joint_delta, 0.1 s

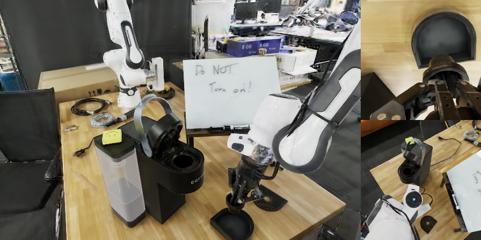R joints -69 33 45 -150 -31 172 -67, 433 -42 118, 14 28 -95, -93 37 -3, 11. Camera 217 403 669, 61 -63 -48, -73 -68 -4

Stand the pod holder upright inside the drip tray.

R532538461526480488480540
